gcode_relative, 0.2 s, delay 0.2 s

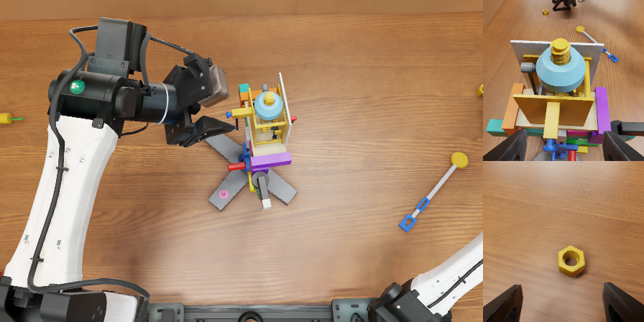R 469 -586 50, 82 21 -54, 25 -97 0, 59. L 314 57 328, 14 -83 -55, -99 -16 0, 54. Camera 21 36 913, 34 -1 -94, -2 -100 0

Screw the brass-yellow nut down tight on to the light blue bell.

T1 G91 G1 X3.4 Y-2.1 Z-2.5 A0.3 B-0.6 C0.1 S57.5
T2 G91 G1 X0.0 Y0.0 Z0.0 A0.0 B0.0 C0.0 S52.9
